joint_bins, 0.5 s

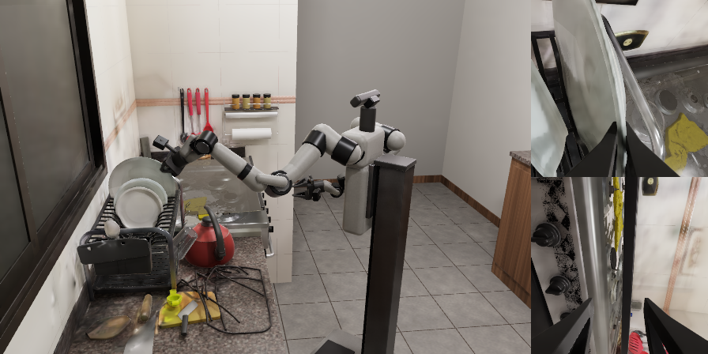R joints -6 69 -68 -138 -69 27 14, 370 -20 74, 76 63 -15, 10 11 99, 40. L joints -23 49 42 -88 64 77 0, 553 567 300, 84 7 -54, 29 -89 35, 5. Torso joints 693. Base. Camera -731 1658 870, 56 -75 -34, -80 -60 0

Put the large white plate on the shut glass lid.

128 128 128 128 128 128 128 112 94 133 111 154 127 145 134 0 128 128 128 128
